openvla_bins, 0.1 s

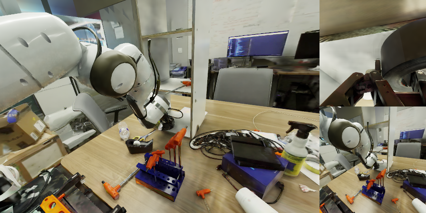R 78 123 922, 50 58 65, -67 -22 71, 31. Camera 553, -8 -91 -42

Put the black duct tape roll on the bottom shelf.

129 129 129 128 128 128 0
